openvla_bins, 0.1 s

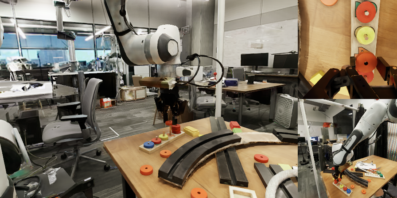R 82 85 697, 3 98 18, -71 -11 69, 36. Camera 305, -2 -98 -21

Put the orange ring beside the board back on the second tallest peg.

128 128 128 128 128 128 0
